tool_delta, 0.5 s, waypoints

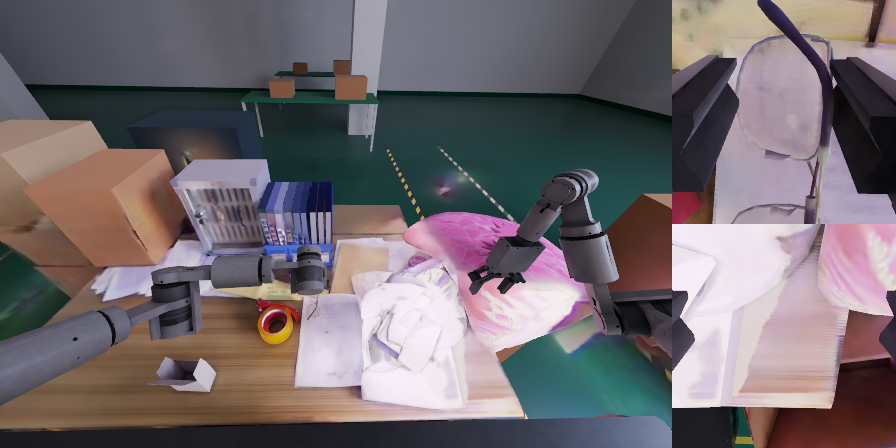R 464 586 400, -1 100 -2, 100 1 4, 74. L -70 727 494, -4 94 34, 100 1 9, 38. Base. Camera 812, 1 64 77, 100 -2 0

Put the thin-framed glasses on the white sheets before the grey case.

R500500500500500500500 L514379364501493493497 B500500500
